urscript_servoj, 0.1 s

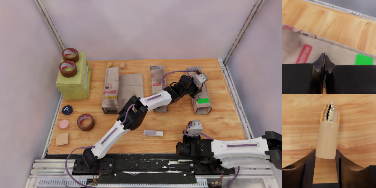R joints 79 57 18 -39 52 71, 136 -193 41, 80 -2 -60, 1 -100 5, 35. L joints -53 151 127 8 14 5, 408 -289 113, 38 -89 -27, -92 -39 0, 0. Camera -177 42 951, 55 2 -83, 1 -100 -2
servoj([1.3797, 0.9986, 0.3172, -0.6799, 0.9108, 1.2450]) # right
rq_move(155) # right
servoj([-0.9217, 2.6361, 2.2186, 0.1383, 0.2415, 0.0837]) # left
rq_move(255) # left

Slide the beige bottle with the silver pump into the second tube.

servoj([1.0574, 0.6154, 0.2351, -0.5730, 0.7050, 0.6854]) # right
rq_move(255) # right
servoj([-0.9226, 2.6460, 2.2134, 0.1098, 0.2404, 0.0832]) # left
